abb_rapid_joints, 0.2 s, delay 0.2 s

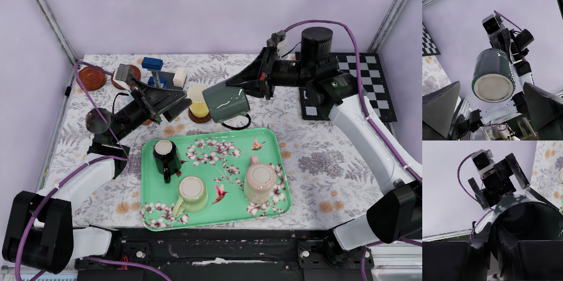R joints 21 84 84 -18 -51 74, 299 -25 389, 28 94 -20, -3 -20 -98, 8. L joints -14 73 36 60 42 -85, 296 92 344, 51 -81 29, -44 4 90, 88. Camera -182 7 948, 51 2 -86, 0 -100 -3
T_ROB_R: MoveAbsJ [21.1,84.0,83.7,-18.5,-50.9,73.7], vmax, fine, tool0;
T_ROB_R: g_MoveTo 7.8;
T_ROB_L: MoveAbsJ [-13.8,72.6,35.7,59.5,41.8,-84.8], vmax, fine, tool0;
T_ROB_L: g_MoveTo 88.1;

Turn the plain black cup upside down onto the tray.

T_ROB_R: MoveAbsJ [21.2,84.7,83.9,-19.3,-49.8,73.5], vmax, fine, tool0;
T_ROB_R: g_MoveTo 0.0;
T_ROB_L: MoveAbsJ [-13.8,72.9,35.8,59.5,41.9,-85.0], vmax, fine, tool0;
T_ROB_L: g_MoveTo 88.6;
